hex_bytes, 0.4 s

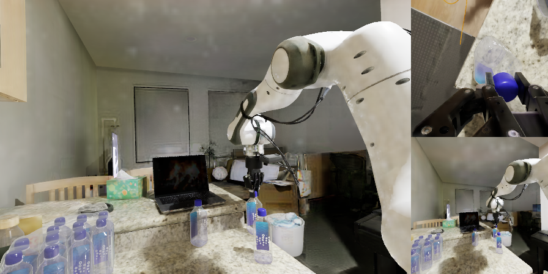R 208 251 880, -1 100 1, -70 0 -71, 31. Camera 439, 0 -1 100, 100 3 0

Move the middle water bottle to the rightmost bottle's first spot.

8017F689E800800800FFF
